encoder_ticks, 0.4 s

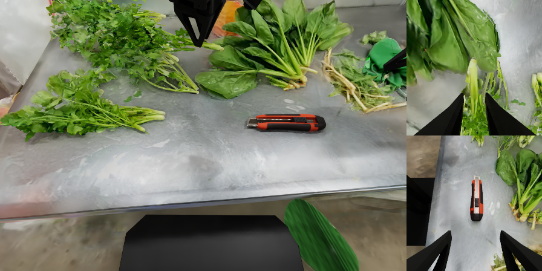R joints -110 77 112 -101 -85 67 33, 426 -270 131, 0 75 -67, 100 0 0, 62. L joints 109 -13 -114 75 92 -58 -66, 572 31 105, 1 1 -100, -90 43 0, 27. Torso joints 220. Base. Camera 220 24 318, 50 1 -86, 1 -100 0
797,2926,3327,900,1076,2812,2420,62,3286,1895,755,2897,3090,1385,1302,27,220,0,0,2048

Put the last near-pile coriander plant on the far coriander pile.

797,2926,3327,900,1076,2812,2420,62,3262,1890,774,2902,3075,1394,1290,27,220,0,0,2048
